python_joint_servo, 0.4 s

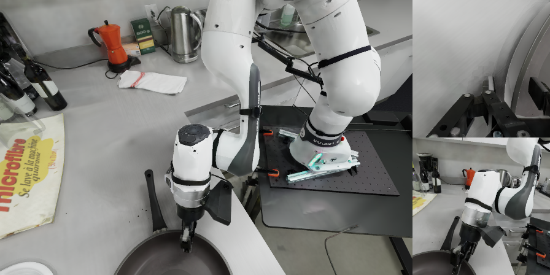R joints -24 41 49 -135 -53 170 71, 419 359 456, 3 41 -91, 7 91 41, 46. Camera 360 507 1100, 5 -64 -77, -100 -7 0
arm.servo_j([-0.413, 0.723, 0.849, -2.351, -0.928, 2.968, 1.248])
arm.gripper.move(0.046)

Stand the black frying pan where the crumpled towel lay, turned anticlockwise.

arm.servo_j([-0.438, 0.718, 0.872, -2.359, -0.922, 2.953, 1.240])
arm.gripper.move(0.047)
